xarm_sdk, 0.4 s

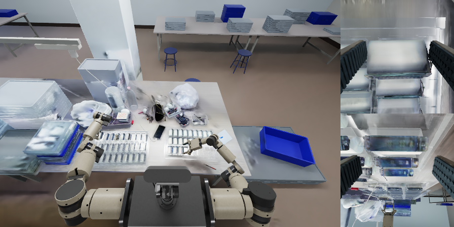R 456 -132 60, 5 70 -71, -100 5 -2, 75. L 562 629 100, 3 30 -95, 100 1 3, 68. Camera -104 0 1184, 65 -1 -76, 0 -100 2
right.set_servo_cartesian([456.0, -132.0, 59.6, -178.2, 44.5, -91.4])
right.set_gripper_position(840)
left.set_servo_cartesian([561.7, 628.6, 99.8, 178.2, -17.6, 91.0])
left.set_gripper_position(763)

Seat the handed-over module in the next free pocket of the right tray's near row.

right.set_servo_cartesian([439.6, -46.6, 96.6, -174.1, 44.9, -92.2])
right.set_gripper_position(849)
left.set_servo_cartesian([543.5, 561.7, 127.5, 176.8, -17.6, 89.7])
left.set_gripper_position(639)
